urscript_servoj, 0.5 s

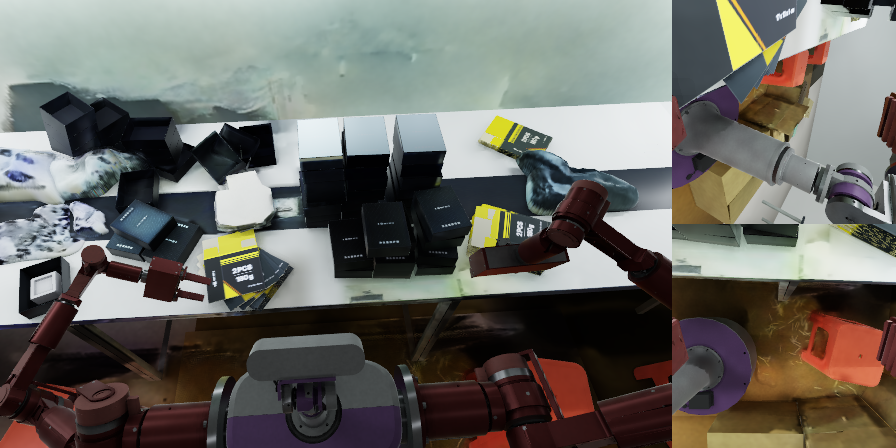R joints 80 33 -33 -115 126 98 49, 282 -419 400, 30 -3 -95, 2 -100 4, 92. L joints 47 37 -47 -81 -127 82 -14, 430 344 107, -11 -90 -43, 8 -44 90, 92. Camera -121 -29 1202, 57 -4 -82, -7 -100 0
servoj([1.3913, 0.5791, -0.5813, -2.0082, 2.1934, 1.7167, 0.8500]) # right
rq_move(0) # right
servoj([0.8202, 0.6478, -0.8214, -1.4221, -2.2203, 1.4296, -0.2469]) # left
rq_move(0) # left

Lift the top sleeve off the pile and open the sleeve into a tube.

servoj([1.3628, 0.5845, -0.5579, -1.9906, 2.1801, 1.6631, 0.7706]) # right
servoj([0.8695, 0.6849, -0.8424, -1.2996, -2.2704, 1.4700, -0.1126]) # left
